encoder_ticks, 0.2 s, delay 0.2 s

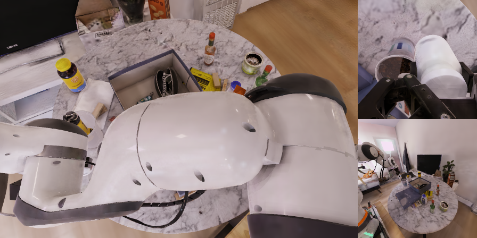R joints 40 40 -1 -82 -13 124 93, 586 430 212, 12 -13 -98, 73 69 0, 55. Camera 240 320 884, 35 -28 -89, -65 -76 -1
2505,2507,2036,1110,1902,3460,3102,55

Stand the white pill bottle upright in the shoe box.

2416,2429,2055,1049,1925,3472,2898,15
